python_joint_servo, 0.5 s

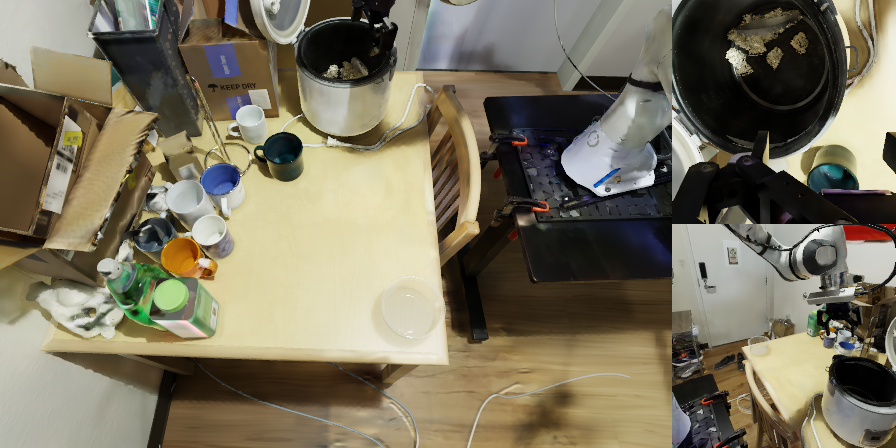R joints -6 4 -5 -116 -16 130 -27, 593 -158 338, 13 -25 -96, -39 88 -28, 80. Camera 677 568 887, -1 -45 -89, -100 4 0
arm.servo_j([-0.103, 0.066, -0.088, -2.026, -0.280, 2.261, -0.474])
arm.gripper.move(0.080)

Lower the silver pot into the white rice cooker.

arm.servo_j([-0.087, 0.011, -0.074, -2.035, -0.266, 2.174, -0.458])
arm.gripper.move(0.084)
